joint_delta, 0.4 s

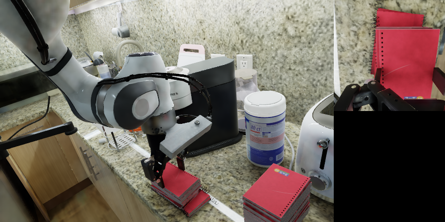R joints -5 28 12 -128 -12 155 -80, 533 82 72, -1 1 -100, -100 -9 0, 76. Camera 302 -333 498, 48 76 -43, 77 -60 -20

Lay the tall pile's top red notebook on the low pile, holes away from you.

R499505500507496498500460
